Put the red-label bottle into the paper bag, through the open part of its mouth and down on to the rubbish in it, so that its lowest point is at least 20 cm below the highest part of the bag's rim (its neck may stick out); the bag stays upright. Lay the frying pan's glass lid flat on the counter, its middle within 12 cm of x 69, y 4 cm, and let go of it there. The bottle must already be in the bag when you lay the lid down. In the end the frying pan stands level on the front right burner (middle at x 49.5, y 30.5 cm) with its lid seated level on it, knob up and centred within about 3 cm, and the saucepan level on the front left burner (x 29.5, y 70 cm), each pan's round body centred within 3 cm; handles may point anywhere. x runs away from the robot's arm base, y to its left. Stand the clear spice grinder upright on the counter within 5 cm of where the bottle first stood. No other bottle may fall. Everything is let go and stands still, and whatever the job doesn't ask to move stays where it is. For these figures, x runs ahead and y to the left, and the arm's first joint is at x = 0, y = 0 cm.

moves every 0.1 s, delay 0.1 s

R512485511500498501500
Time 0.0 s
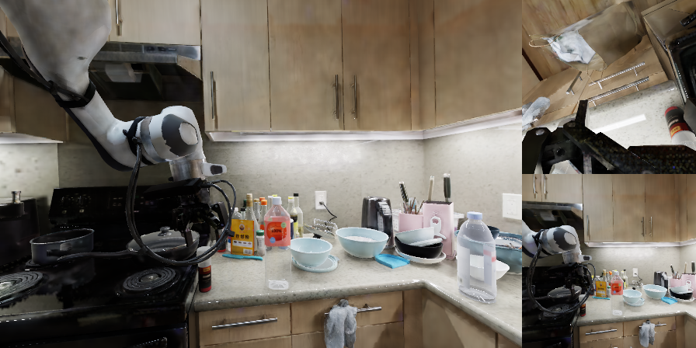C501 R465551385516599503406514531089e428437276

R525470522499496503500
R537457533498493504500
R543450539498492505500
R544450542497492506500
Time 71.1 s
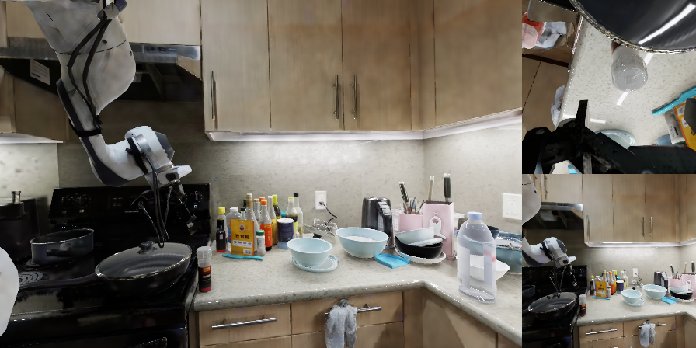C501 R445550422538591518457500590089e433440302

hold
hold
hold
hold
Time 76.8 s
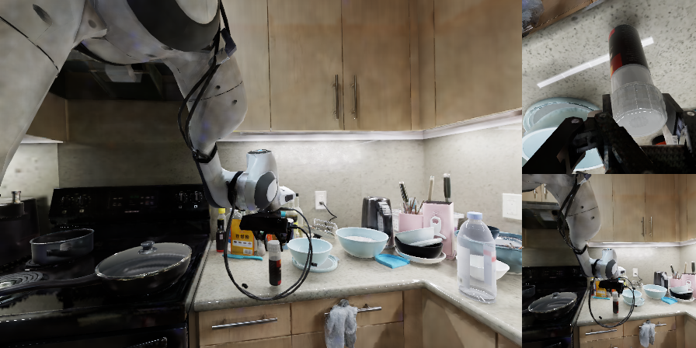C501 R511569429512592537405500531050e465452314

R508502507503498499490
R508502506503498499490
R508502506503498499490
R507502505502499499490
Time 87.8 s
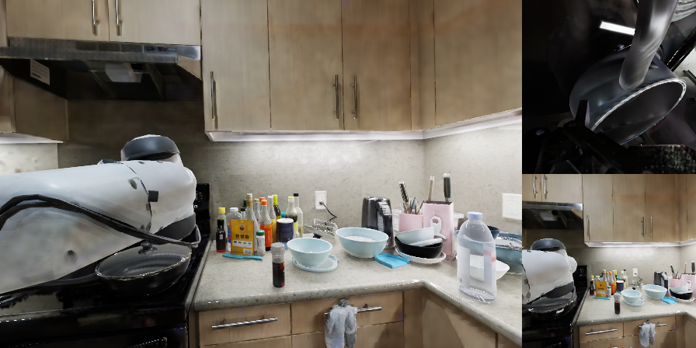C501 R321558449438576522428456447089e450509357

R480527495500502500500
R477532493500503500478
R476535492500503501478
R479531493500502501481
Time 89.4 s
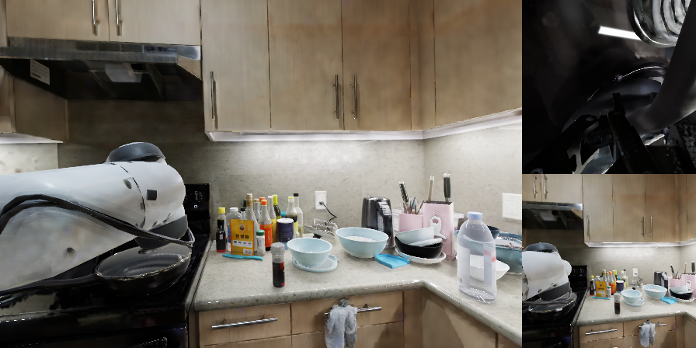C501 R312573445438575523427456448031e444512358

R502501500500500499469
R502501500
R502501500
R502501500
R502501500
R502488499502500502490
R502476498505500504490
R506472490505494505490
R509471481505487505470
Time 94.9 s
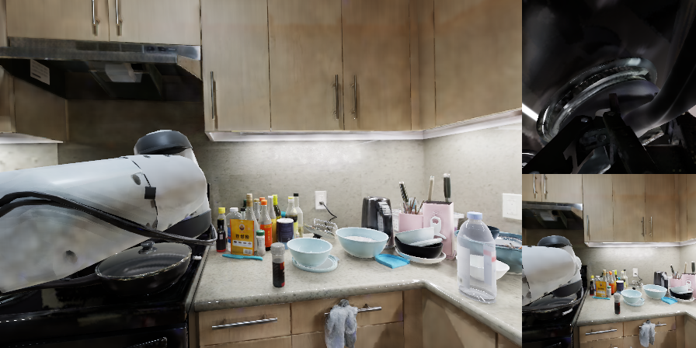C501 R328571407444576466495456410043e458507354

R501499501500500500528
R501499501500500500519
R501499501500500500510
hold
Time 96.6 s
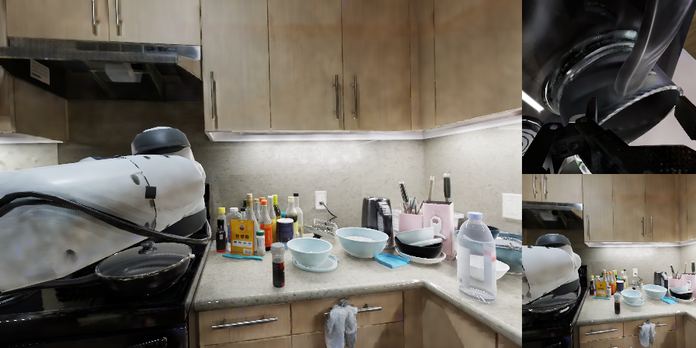C501 R329558414442574466496456410075e456506355

R512470528
R505483517
R499494507
R497500502
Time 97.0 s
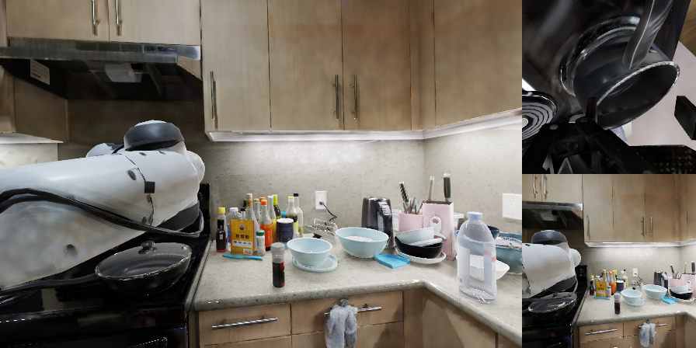C501 R333549422442574467496456410075e453503355

R497501501
hold
R500502502
R501502502
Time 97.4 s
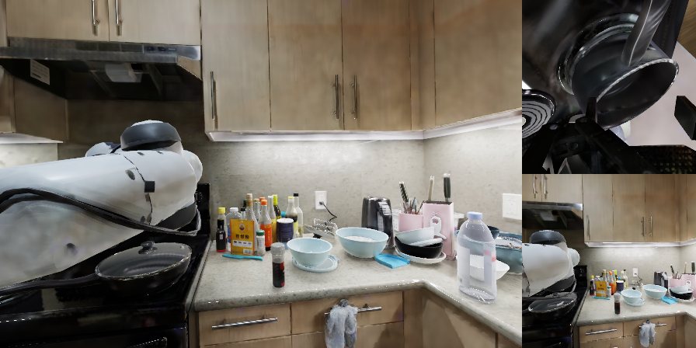C501 R331549422442574466497456410075e451503355

R502501501
hold
hold
hold
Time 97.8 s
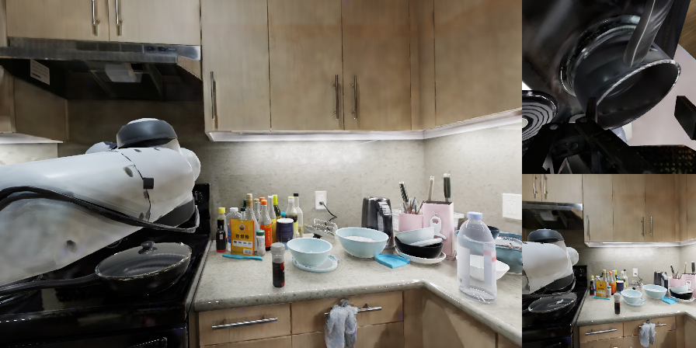C501 R332549423443575466496456410075e450502355

hold
hold
hold
hold
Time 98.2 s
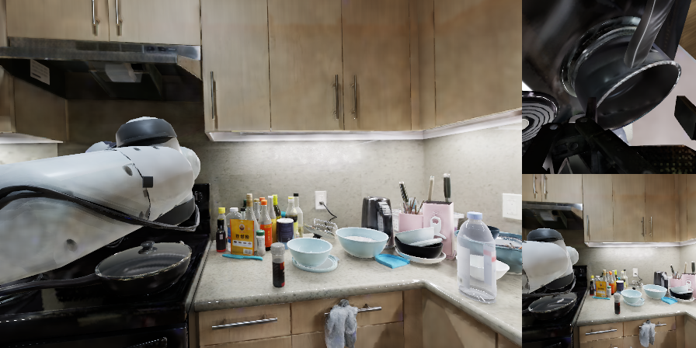C501 R332549423444575466496456410075e450501355

hold
hold
hold
hold
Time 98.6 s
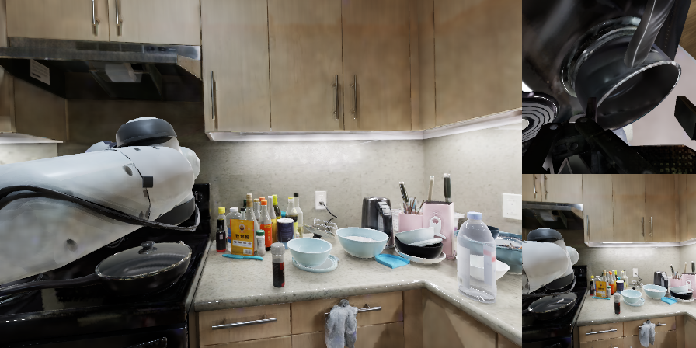C501 R332549423444575466496456410075e450501355

hold
hold
hold
hold
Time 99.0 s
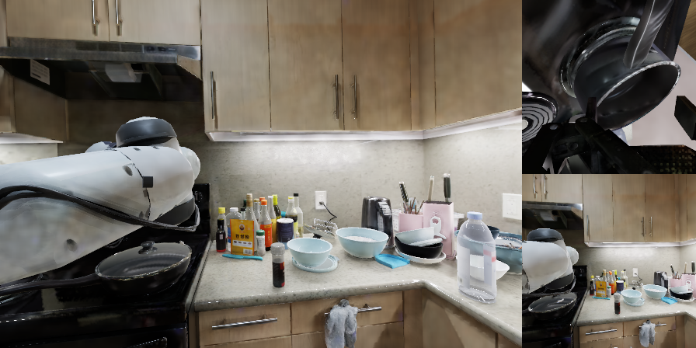C501 R332549422444575466496456410075e450501355

hold
hold
hold
hold
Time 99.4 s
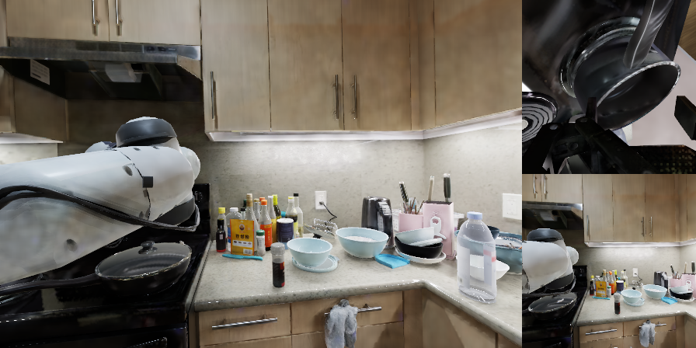C501 R332549422444575466496456410075e450501355

done
